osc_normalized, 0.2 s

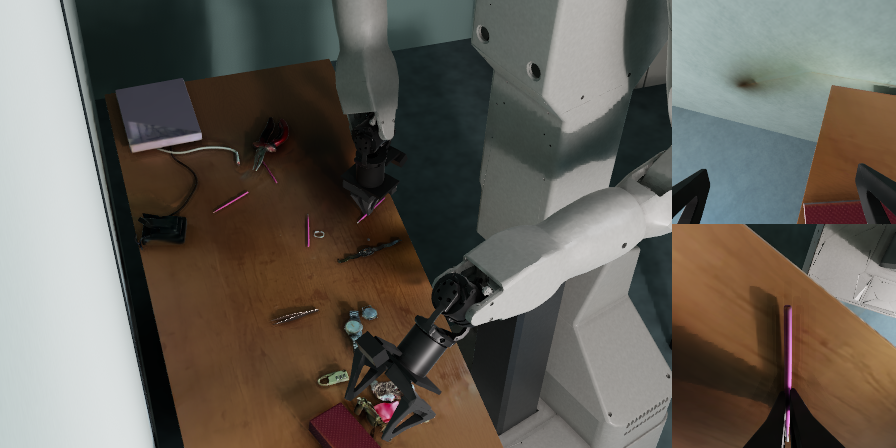R 178 -298 12, 0 -2 -100, -29 96 -2, 3. L 591 269 282, 77 5 -63, -3 -99 -12, 89. Base. Camera 1135 972 1544, -40 -59 -70, -82 57 0

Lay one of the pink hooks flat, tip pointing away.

[0.005, 0.028, 0.016, 0.013, -0.003, 0.005, 1.00, 0.000, 0.000, 0.000, 0.000, 0.000, 0.000, -0.98, 0.000, 0.000, 0.000]
